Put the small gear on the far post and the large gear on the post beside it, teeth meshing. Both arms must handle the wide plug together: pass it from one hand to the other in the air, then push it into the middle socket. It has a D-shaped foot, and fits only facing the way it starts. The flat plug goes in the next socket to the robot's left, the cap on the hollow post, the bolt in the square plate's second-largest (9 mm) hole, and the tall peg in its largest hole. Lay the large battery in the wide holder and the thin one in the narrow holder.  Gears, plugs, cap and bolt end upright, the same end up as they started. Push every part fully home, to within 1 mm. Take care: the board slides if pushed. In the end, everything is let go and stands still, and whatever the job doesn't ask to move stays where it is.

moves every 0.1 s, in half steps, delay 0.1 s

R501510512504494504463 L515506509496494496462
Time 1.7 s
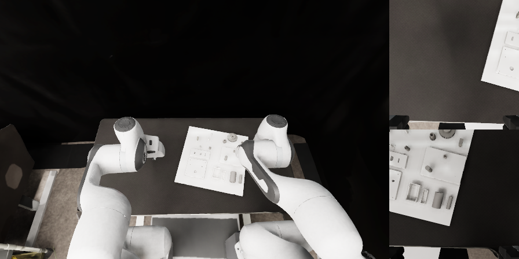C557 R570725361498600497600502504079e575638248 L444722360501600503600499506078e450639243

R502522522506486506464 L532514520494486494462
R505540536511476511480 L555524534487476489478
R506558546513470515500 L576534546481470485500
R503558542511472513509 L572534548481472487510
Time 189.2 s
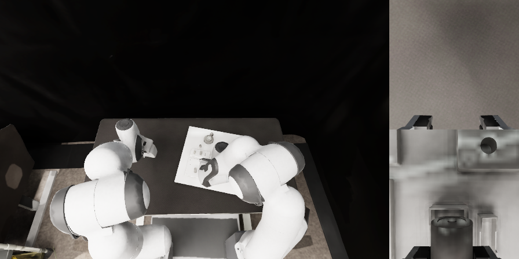C557 R533789370499600499598501479033e551643316 L429758382499600500598501478039e445633291

R498502506
R498504504
hold
hold
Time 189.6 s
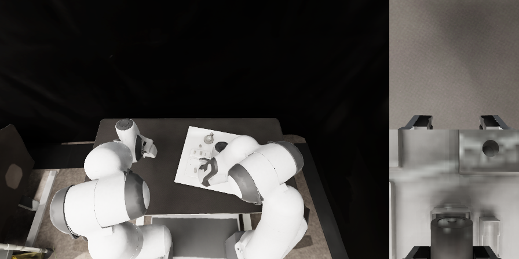C557 R533790371499600499598501479033e550644316 L429758382499600500598501478039e445633291

hold
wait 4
R500504500
R500510500
R500516500
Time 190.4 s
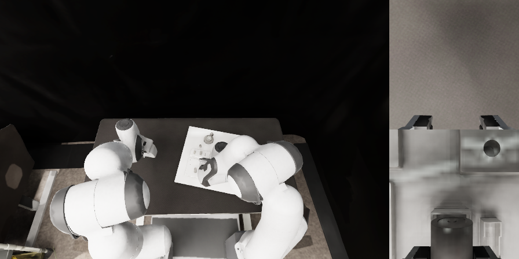C557 R533790371499600499598501479033e550644317 L429758382499600500598501478039e445633291

R500520500
R500516502
R500518500
R502518500
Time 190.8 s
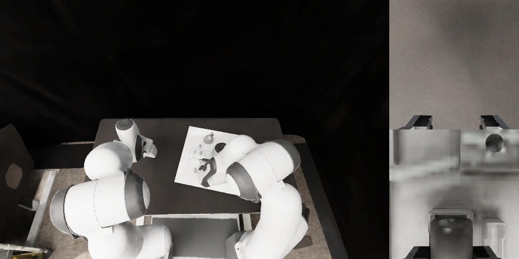C557 R533792371499600500598501479033e549645318 L429758382499600500598501478039e445633291

R502514500
R502518498
R500500500
hold
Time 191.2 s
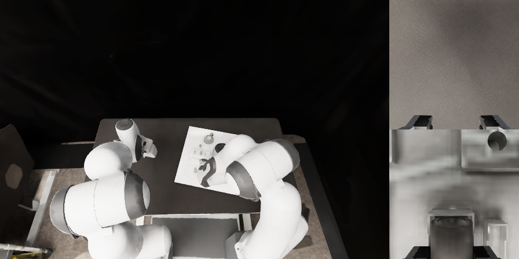C557 R532793371498600500598502479033e549646319 L429758382499600500598501478039e445633291

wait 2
R500500500500500500514
R500500500500500500512
R500500500500500500512
R500500500500500500505
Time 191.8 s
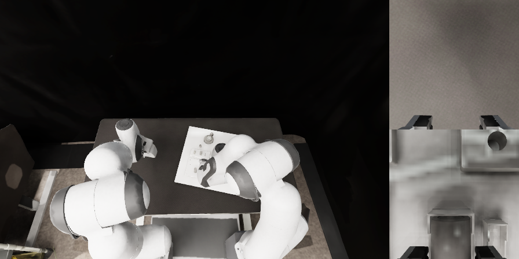C557 R532793371498600500598502479041e549646319 L429758382499600500598501478039e445633291

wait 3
R500478500
R500456500
R526438494
R551426484
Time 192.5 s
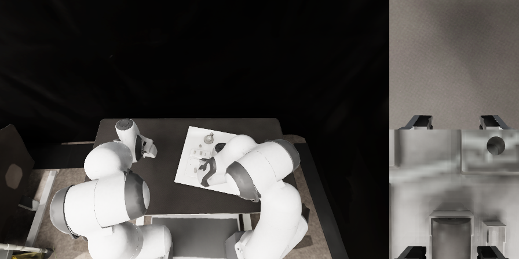C557 R533791372498600500598502480043e550645318 L429758382499600500598501478039e445633291

R576446472498502500485
R593470460498504500485
R599494454498502500494
R573500464498500500509
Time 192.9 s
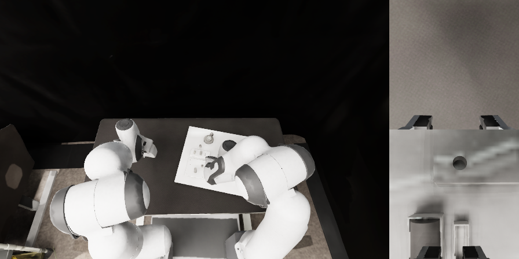C557 R542786371499600500598501478022e555641313 L429758382499600500598501478039e445633291

R574506468
R568508472
R568510474
R562510475
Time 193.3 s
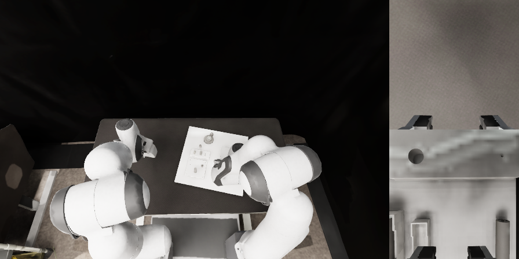C557 R553787368499600499598500478027e559640314 L429758382499600500598501478039e445633291

R541506481
R533508481
R525510484
R525510484
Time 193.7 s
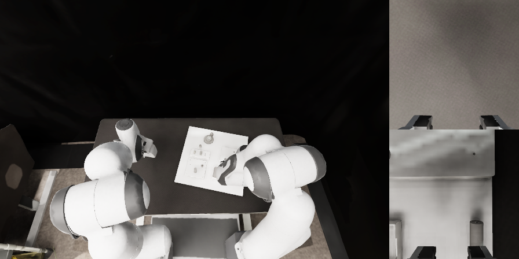C557 R560788366499600500598501478027e562640315 L429758382499600500598501478039e445633291

R525510484
R523510486
R521510486
R521510486
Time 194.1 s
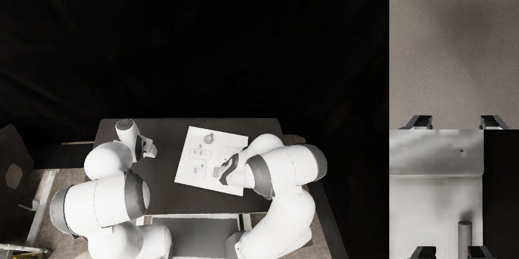C557 R564790365499600500598501478027e563641316 L429758382499600500598501478039e445633291

R521508486
R515506489
R509504489
R503502490
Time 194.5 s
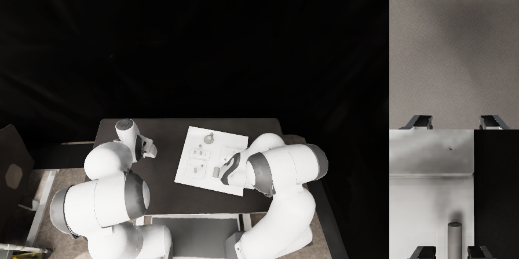C557 R566791364499600500598501478027e564641318 L429758382499600500598501478039e445633291

R501502490
R501502490
R503500492
R503500492
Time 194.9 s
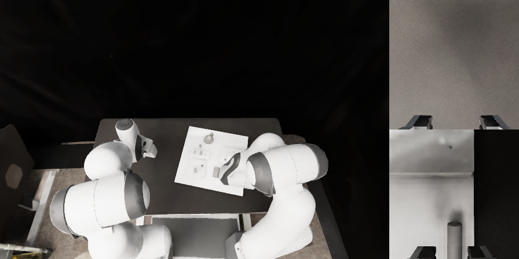C557 R566791364499600500598501478027e564641318 L429758382499600500598501478039e445633291

R504500496
hold
hold
hold
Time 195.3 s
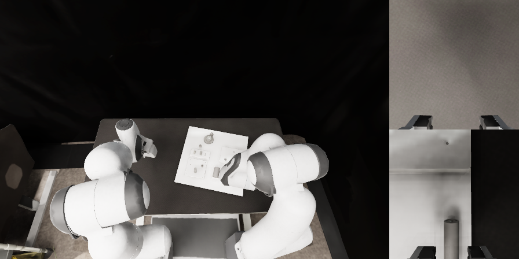C557 R567791363499600500598501479027e565641318 L429758382499600500598501478039e445633291

hold
R498506498
R498512498
R500518498
R502522498
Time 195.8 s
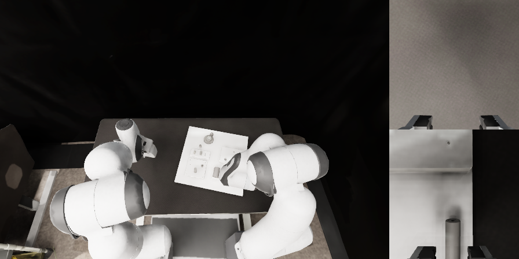C557 R566792363498600500598502479027e565642319 L429758382499600500598501478039e445633291

R502526500
R502528502
R500524504
R500518506
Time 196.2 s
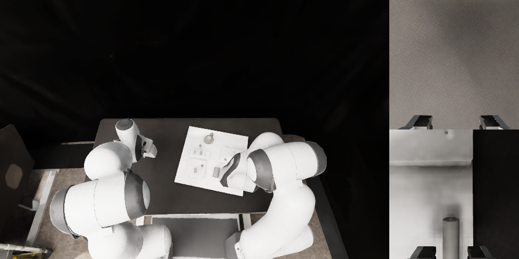C557 R566794362498600500598502479027e565643321 L429758382499600500598501478039e445633291

R499512508
R499508510
R499506510
R499506510
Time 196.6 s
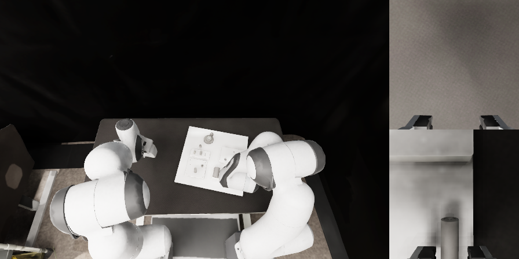C557 R567795362499600500598501479027e565644323 L429758382499600500598501478039e445633291

R499506508
R498506506
R500504502
hold
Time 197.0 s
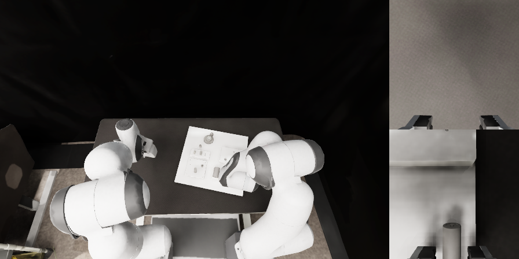C557 R566796363499600500598501479027e565645324 L429758382499600500598501478039e445633291

hold
hold
hold
R500498500502500500474
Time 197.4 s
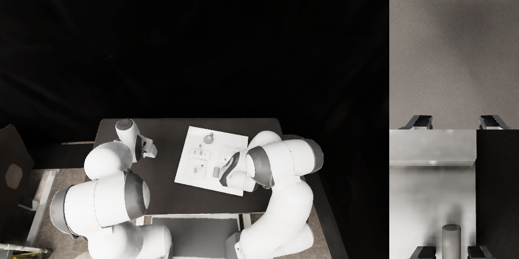C557 R566796363499600500598501479027e565645324 L429758382499600500598501478039e445633291

R500498500502500500474
R500498500502500500487
R500498498502500500487
R500498498502500500487
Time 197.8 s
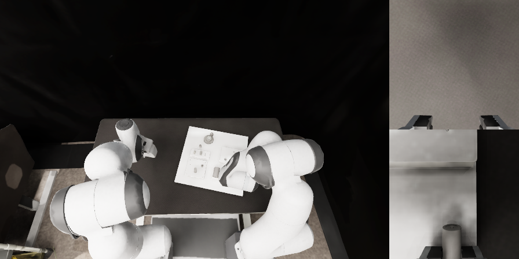C557 R566796363498600500598502478014e565645324 L429758382499600500598501478039e445633291

hold
R502500496
R492486497
R484472499
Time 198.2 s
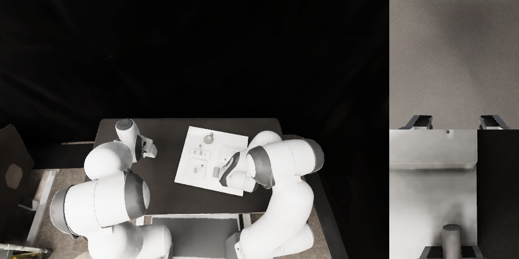C557 R566796363498600501598502478014e565645324 L429758382499600500598501478039e445633291

R454462508
R429456512
R423460510498502502490
R417466513
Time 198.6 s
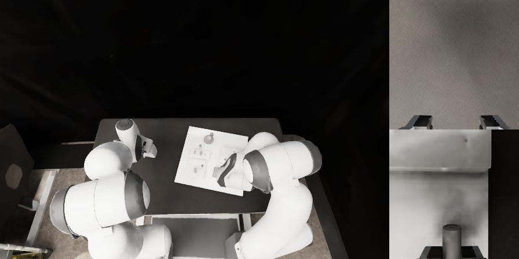C557 R561793365499600502598501480014e562643321 L429758382499600500598501478039e445633291

R429474512
R439480515
R449484514
R459486511496502498490
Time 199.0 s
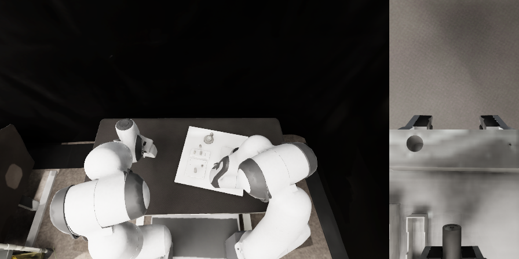C557 R551790366498600502598503481014e557642316 L429758382499600500598501478039e445633291

R467492509
R475498508
R476504506
R481508508496504498490
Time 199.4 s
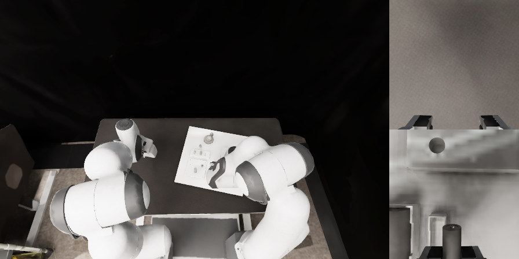C557 R546789367498600502598502481014e555642316 L429758382499600500598501478039e445633291

R479512508494504498490
R476516506494504498490
R476514506
R480512504
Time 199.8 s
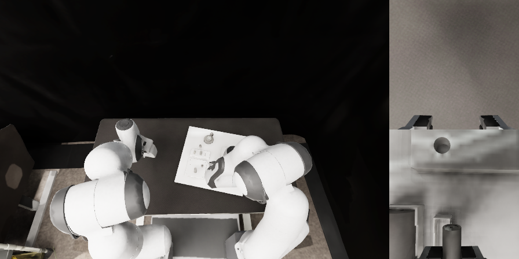C557 R545790367498600502598502481014e555642316 L429758382499600500598501478039e445633291

R484508503
R486506503
R488504503
R488502503
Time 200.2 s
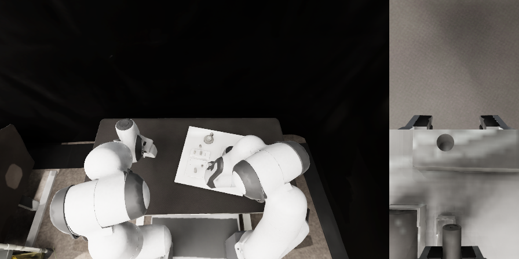C557 R544791368498600501598502481014e554643317 L429758382499600500598501478039e445633291

R488502503
R492502503
hold
R504502502
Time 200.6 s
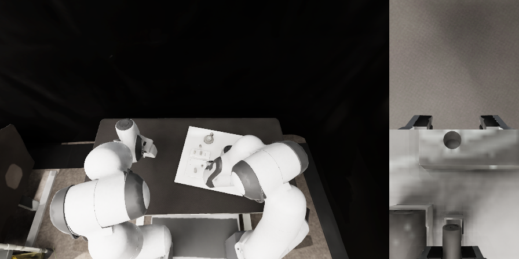C557 R542791368498600500598502479014e553643317 L429758382499600500598501478039e445633291

R508500501
R506498502
hold
hold
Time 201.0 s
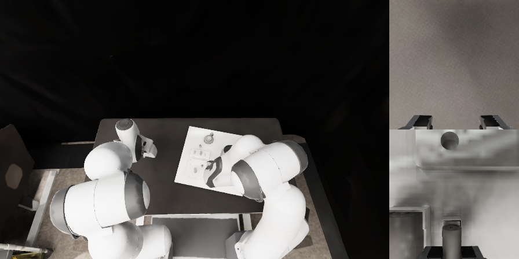C557 R543792368499600500598501479014e553644318 L429758382499600500598501478039e445633291

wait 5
R500502500
R500506500
R500506500
R500506500
R500508500
R500508500
R500508500
R500508500
R500506502
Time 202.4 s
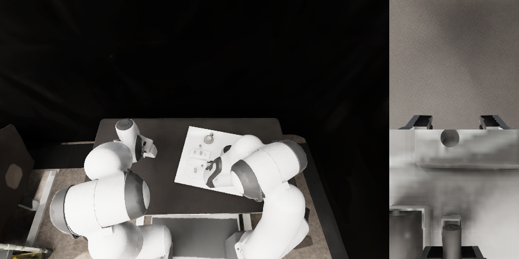C557 R543792368499600499598501480014e553644318 L429758382499600500598501478039e445633291

R500504504
hold
hold
R500500500
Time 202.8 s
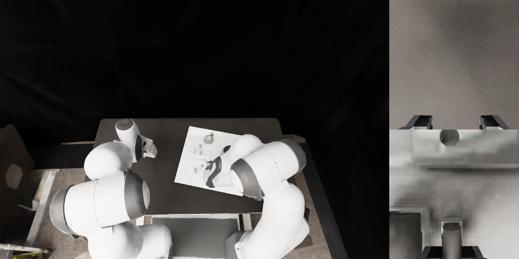C557 R542793368499600500598501479014e553644319 L429758382499600500598501478039e445633291

hold
R500502500
hold
hold
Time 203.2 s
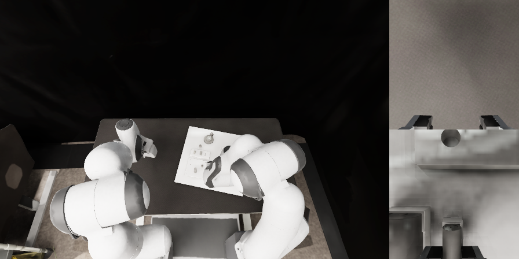C557 R542793368499600500598501479014e553645319 L429758382499600500598501478039e445633291

hold
R502502500
hold
hold
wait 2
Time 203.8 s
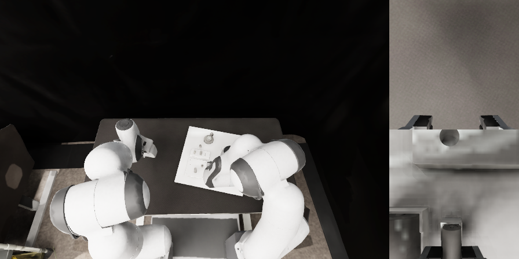C557 R543793368499600500598501480014e553645320 L429758382499600500598501478039e445633291

hold
R498504500
R498508500
R500512498
R502516496
R500500500
R500500500
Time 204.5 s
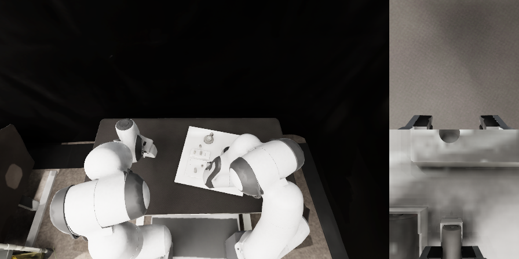C557 R543794368498600500598502480014e552645321 L429758382499600500598501478039e445633291

hold
hold
R500500500500500500509
R502500500
R502500500500500500514
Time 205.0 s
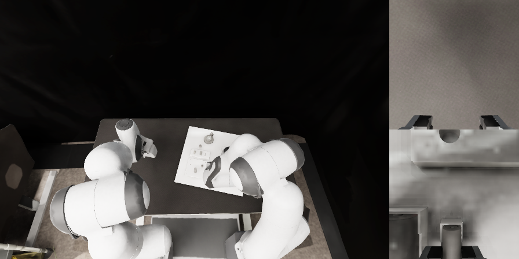C557 R543795368498600500598502480014e553645321 L429758382499600500598501478039e445633291

R504500500
R504500500
R498500500500500500496
hold
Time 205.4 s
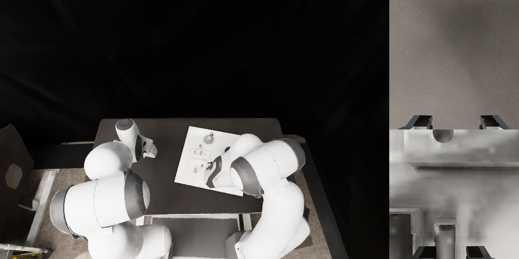C557 R544795368498600500598501480024e553645321 L429758382499600500598501478039e445633291

hold
R506480498500502500507
R506460498500502500507
R515420489500502500505
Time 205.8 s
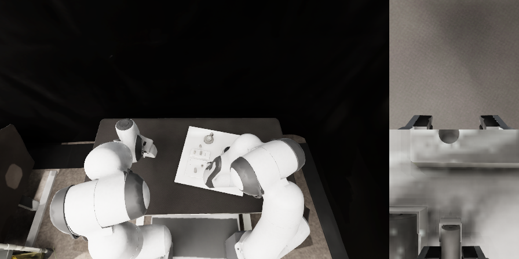C557 R543794368498600500598502480018e553645320 L429758382499600500598501478039e445633291

R524384478
R535358459498502500540
R539344439498504502540
R537356431498504504527
